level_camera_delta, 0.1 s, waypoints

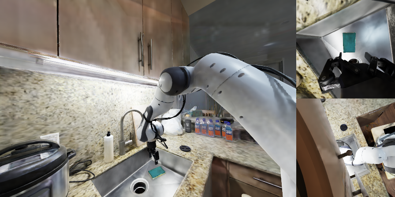R 31 475 723, 11 99 0, 45 -5 -89, 88. Camera 587, 0 -1 100, 100 2 0

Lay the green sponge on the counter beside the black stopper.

R501530507501500498499
